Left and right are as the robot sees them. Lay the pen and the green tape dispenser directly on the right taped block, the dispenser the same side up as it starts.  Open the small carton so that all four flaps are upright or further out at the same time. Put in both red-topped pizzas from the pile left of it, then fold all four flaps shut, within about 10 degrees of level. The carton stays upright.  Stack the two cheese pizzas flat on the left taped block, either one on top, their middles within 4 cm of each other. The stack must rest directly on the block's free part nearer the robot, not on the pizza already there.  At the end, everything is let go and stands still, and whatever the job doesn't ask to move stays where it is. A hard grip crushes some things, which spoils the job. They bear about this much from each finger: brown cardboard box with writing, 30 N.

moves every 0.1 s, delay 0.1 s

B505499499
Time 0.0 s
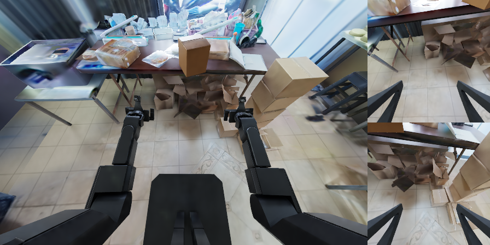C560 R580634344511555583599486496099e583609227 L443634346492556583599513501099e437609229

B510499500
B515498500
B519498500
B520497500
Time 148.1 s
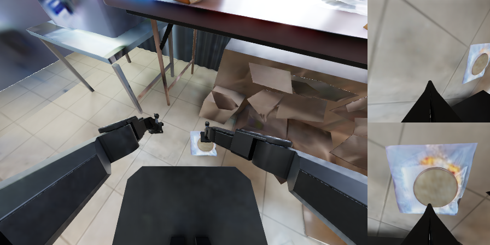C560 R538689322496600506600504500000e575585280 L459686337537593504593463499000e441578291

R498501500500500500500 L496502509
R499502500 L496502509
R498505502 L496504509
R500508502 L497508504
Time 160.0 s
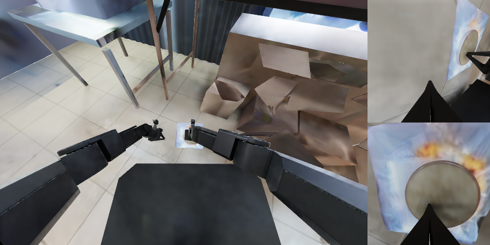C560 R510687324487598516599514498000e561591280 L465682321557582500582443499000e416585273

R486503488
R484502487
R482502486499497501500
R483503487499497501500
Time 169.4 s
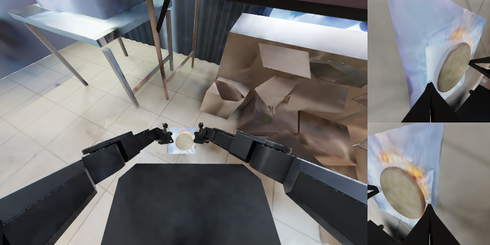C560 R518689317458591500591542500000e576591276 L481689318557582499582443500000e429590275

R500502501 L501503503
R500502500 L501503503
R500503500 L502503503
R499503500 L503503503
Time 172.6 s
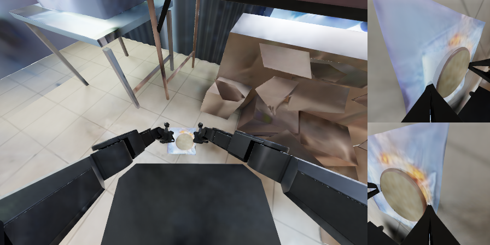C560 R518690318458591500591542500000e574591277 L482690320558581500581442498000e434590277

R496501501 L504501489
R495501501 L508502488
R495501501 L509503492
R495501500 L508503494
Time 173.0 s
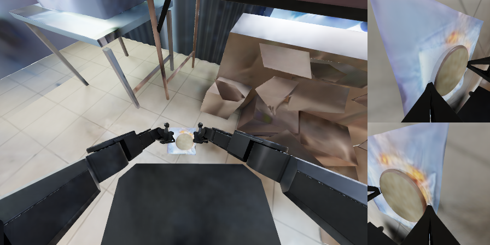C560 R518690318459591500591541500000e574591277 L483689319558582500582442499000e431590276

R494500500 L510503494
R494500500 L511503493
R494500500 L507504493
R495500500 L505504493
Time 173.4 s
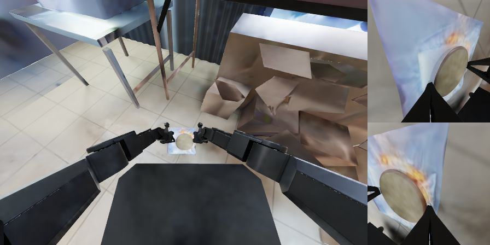C560 R517690318459591500591541499000e573591277 L483689319557582501582443499000e431590276

R495500500 L505504493
R495500500 L505504493
R496500500 L506504493
R496500500 L505504494
R496500500 L505503495
R497500500 L505502497
R497500500 L505501498
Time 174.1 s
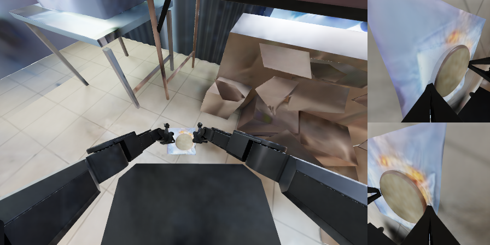C560 R517690318459591500591541500000e573591277 L483690318557582500582443500000e432591276

R497500500 L505501499
R498500500 L505501499
L504501499
L504500499
L504500499
L504500500
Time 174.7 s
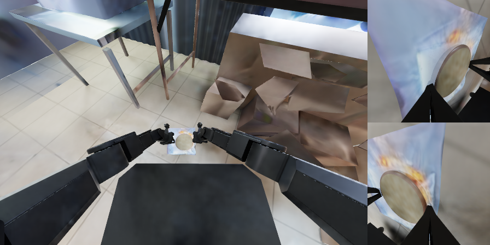C560 R517690318459591500591541500000e573591277 L483691318557582500582443500000e432591276

L504500500
L503500500
L503500500
L503500500
L503500500
L502500501
L503500501
L503500501
L498501500
L494501499
L492500499
L489499500
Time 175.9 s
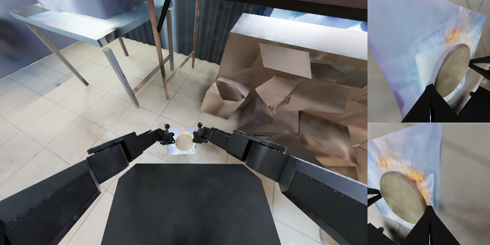C560 R517690319459591501591541499000e573591277 L484691317558582500582442499000e432591275

R498501499 L489499500
R498501499 L489499502
R498501499 L492499503
R498501499 L494499503
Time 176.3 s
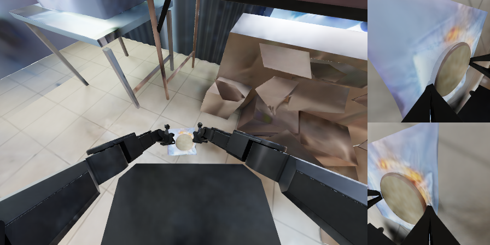C560 R517690319459591501591541499000e573591277 L484690316558582499582442499000e431591275

L496500503
L499500503
R498501499 L501500503
L504499504
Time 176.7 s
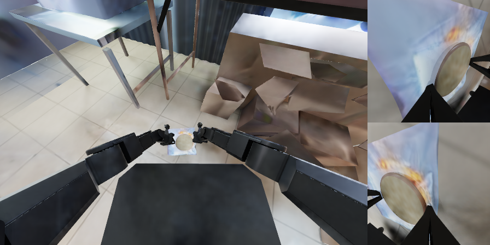C560 R517690319459591501591541500000e573591277 L484691316557582499582443500000e431591275

L504499503
L504499503
L504499503
L504499503
L504499503
L504499503
L504499503
L504499503
L504495504500500498500
L504491506500500497500
L505488506501500495500
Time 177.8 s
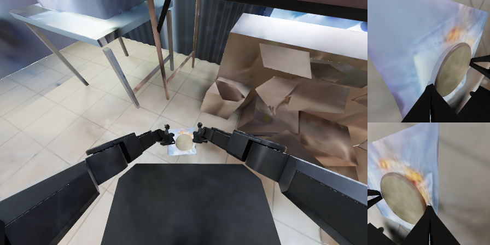C560 R517690319459591501591541499000e572591277 L484691316557582498582443500000e430591275

L504484507501500492500
R497500499 L504483507501499490500
R496499499 L503485506501499490500
R496499499 L503486504501499489500
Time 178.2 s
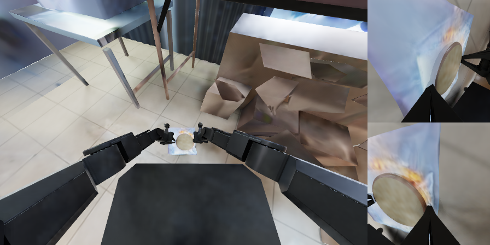C560 R518690319460592501592540499000e573591277 L485685317565576498576435499000e429591274

R495499499 L502488502500498490500
R494498499 L501490500499498491500
R493498499 L501491499500499490500
R492498499500499503500 L498496500500499494500
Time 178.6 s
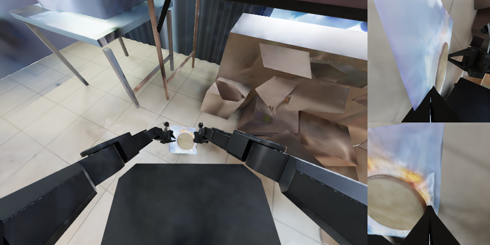C560 R519691319460592501592540498000e573591277 L487680318574567499567426498000e428591274

R492498499500499503500 L496503499
R494499499 L499503499
R495499499 L499503499
R494499499 L499503499
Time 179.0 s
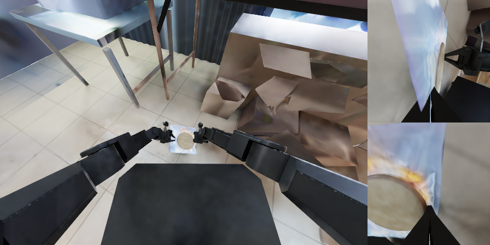C560 R518691319459591501591541499000e573591277 L487680318576565499565424498000e427591273

R494499499 L499503499
R495499499 L499503499
R495499499 L499503499
R495499499 L498501498499498499535
R495499499 L496499497499498498535
R494498499 L500494496499499495527
R492497499 L503490497499500494507
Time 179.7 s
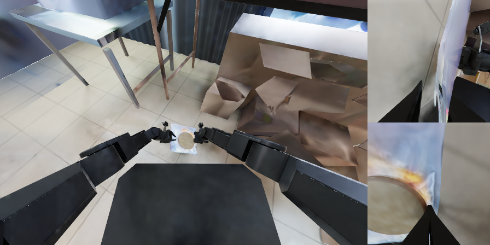C560 R519691319460592500592540499000e573591277 L487679318577564499564423499030e427591273

R491497499 L504491498500499494500
R491497499 L504492497500499494500
R491497499 L503495494498499494500
R491497499 L502496494498499494500
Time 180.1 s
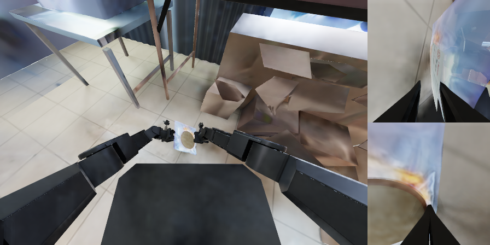C560 R519691319460592500592540499000e573591277 L491673318583556500556417498034e426591272

R491497499 L502499494498499495500
R493497499 L505499496498499495500
R494498500 L506499497498498495500
R496499500 L504501496498498496500
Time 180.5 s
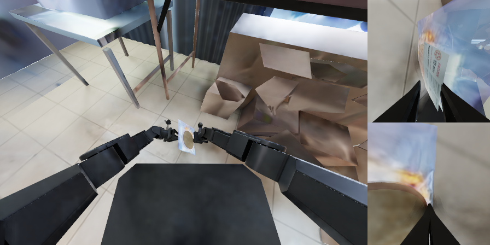C560 R517690319459591500591541500000e572591277 L497668318589546499546411496034e428592271

R497499500 L496507495497498499500
R500500500 L490512495497498501500
R503501500 L486514495497497503500
R505503500 L483516496496497504500
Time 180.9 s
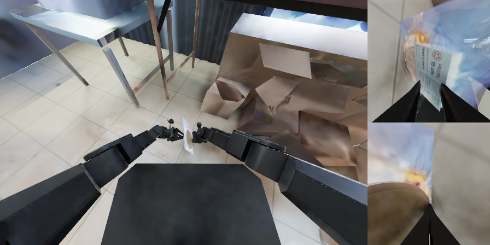C560 R515689319457591501591543500000e572591277 L500666318591542498541409495035e429593272

R505503500 L482515496496497504500
R506503500 L481515496496497504500
R506503501 L481515496497497504500
R505503501 L482515496497497504500
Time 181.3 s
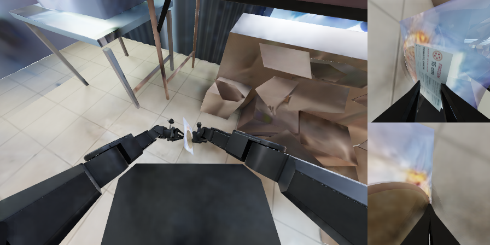C560 R515689319457590500590543500000e572591277 L500666318591542498541409495035e430593272

R505503500 L481515496497497504500
R505503500 L482515496497497504500
R505503501 L482515496496497504500
R505503500 L482514495496497504500
R504502500 L481515496497497504500
R504502501 L481515495497497504500
R504502500 L480515496497497504500
R503502500 L481514495497498504500
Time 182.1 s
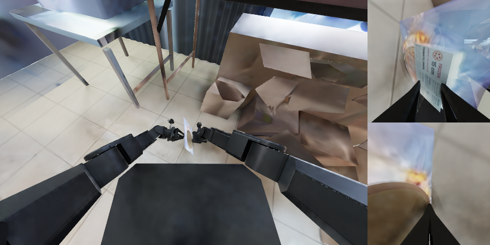C560 R515689319457590500590543500000e572591277 L501666318591541499541409495035e430593271

R503502501 L481515495497498504500
R503501501 L481515496497498504500
R503502500 L481515496497498504500
R501502500 L482514496497498504500
R501501500 L482514496497497504500
R502501500 L483514496497498504500
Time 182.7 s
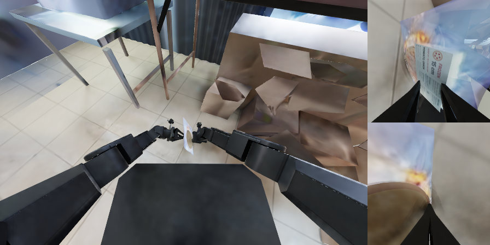C560 R515689319457590500590543500000e572591277 L500666318591541499541409495035e430593271

L483514496497498504500
L482512496497498504500
L482511496497498504500
L481510496497498503500
L482508495497498503500
L481508495498498503500
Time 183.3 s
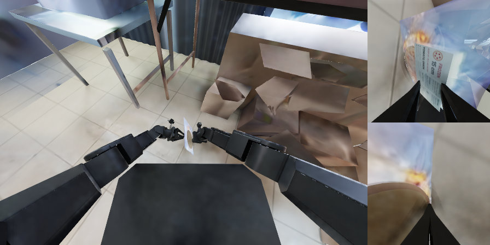C560 R516690319457591500591543500000e572591277 L501666318591542498542409497035e429593271

L480507496498498503500
L479508497498498503500
L480508498499498503500
L480508499499498503500
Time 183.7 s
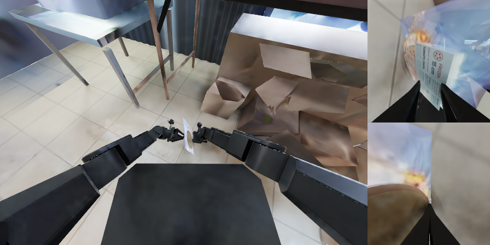C560 R516690319458591500591542500000e572591277 L501666317591542499542409498035e428593270

L481507499499499503500
L480507499499499503500
L485506500
L492504500
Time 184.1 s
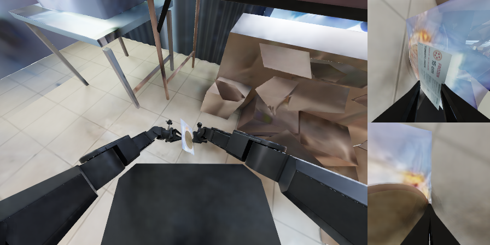C560 R516690319458591500591542500000e572591277 L497667317590544499544410499035e427593270

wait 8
L500500501
L500499502
L501498501
L501497502
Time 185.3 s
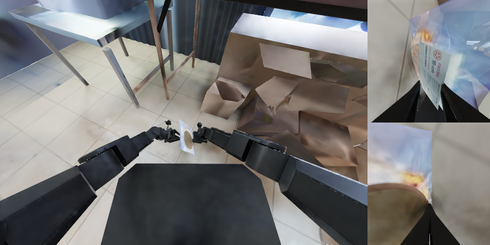C560 R516690319458591500591542500000e572591277 L496668316590544499544410499035e426593270

L501496501
L501495501
L502496501
L502498500
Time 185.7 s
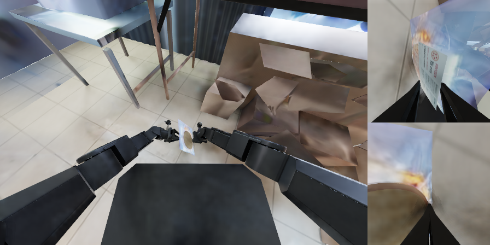C560 R516690319458591500591542500000e572591277 L496667317589545499545411500035e425592269

L501499500
hold
hold
hold
hold
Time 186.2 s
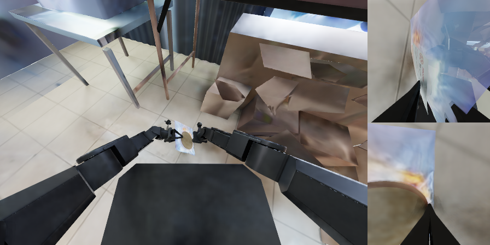C560 R516690319458591500591542500000e572591277 L496667317590545499545410499035e425592269

hold
hold
hold
L503504501500499504500
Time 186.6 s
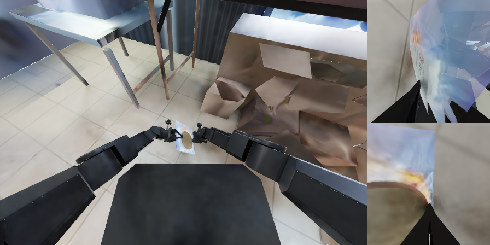C560 R516690319458591500591542500000e572591277 L496666317590544499544410499035e425592269

L507507501500499507500
L511507497501502509500
L512508498501502511500
L509502499501503506500
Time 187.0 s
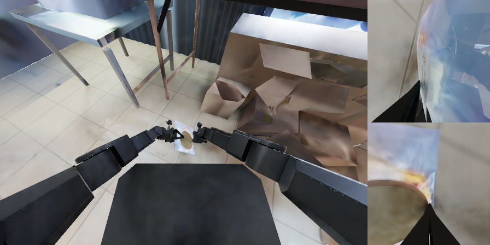C560 R516690319458591500591542500000e572591277 L498671317583556501556417502035e424592269

L507500502502503505500
L504504504502501508500
L506503502501502507500
L507501504502502506500
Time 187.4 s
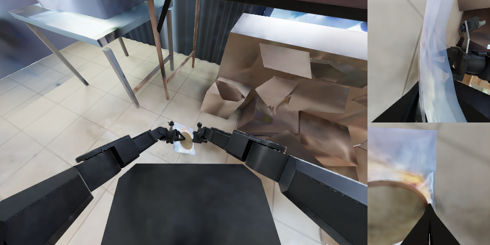C560 R516690319458591500591542500000e572591277 L499673315577563500563423502035e425592270

L506503506502502507500
L509501507502502507500
L509497510503502504500
L510492511503502500500
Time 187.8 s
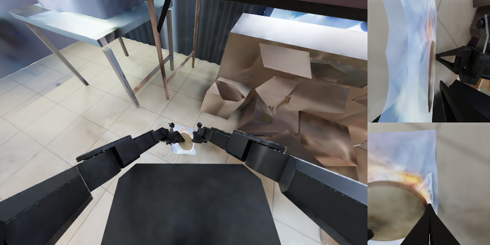C560 R516690319458591500591542500000e572591277 L497677314570571499571430503035e425592270

L509492511503502499500
L509493510503502499500
L508493510503502500500
L508494510
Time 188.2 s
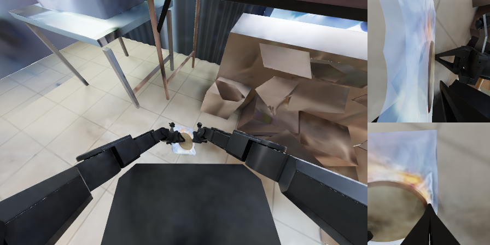C560 R516690319458591500591542500000e572591277 L498676315570571499571430502035e425592271

L509494508
L508497503
L506500499
L503501499
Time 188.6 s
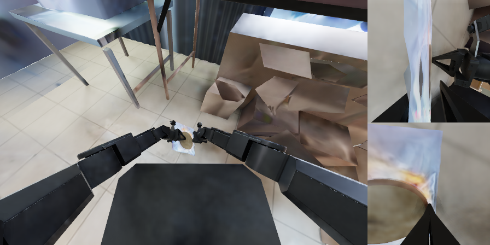C560 R516690319458591500591542500000e572591277 L499675317571571500571429500035e426591272

hold
hold
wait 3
L500501500500500500465
L500501500500500500465
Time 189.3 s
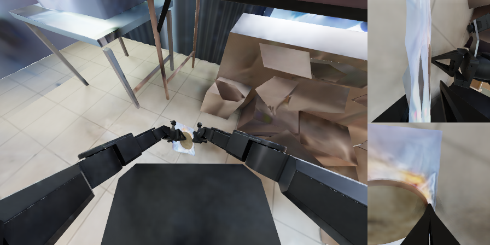C560 R516690319458591500591542500000e572591277 L500675317571571500571429500028e426591272

L500501500500500500480
L499501500500500500489
L499501500500500500489
L499501500500500500489
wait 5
R504498499 L492493500499499501490
R509495497 L484485500
